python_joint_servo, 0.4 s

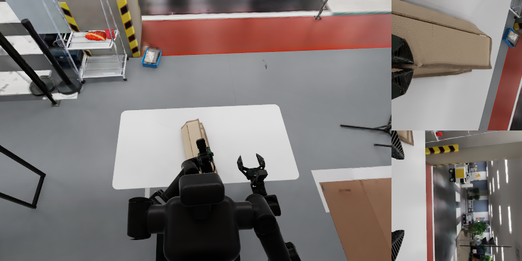R joints 38 -23 -7 -118 -26 -11 1, 415 -312 164, 99 10 -6, 9 -99 -6, 95. L joints -16 2 -43 -108 62 34 78, 467 -59 116, 71 -3 -70, 16 -97 20, 9. Camera -142 33 1404, 50 -3 -87, -4 -100 1
right.servo_j([0.666, -0.401, -0.126, -2.065, -0.451, -0.198, 0.013])
right.gripper.move(0.095)
left.servo_j([-0.282, 0.032, -0.748, -1.888, 1.083, 0.594, 1.361])
left.gripper.move(0.009)

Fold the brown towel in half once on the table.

left.servo_j([-0.349, 0.013, -0.868, -1.707, 1.056, 0.417, 1.301])
left.gripper.move(0.000)
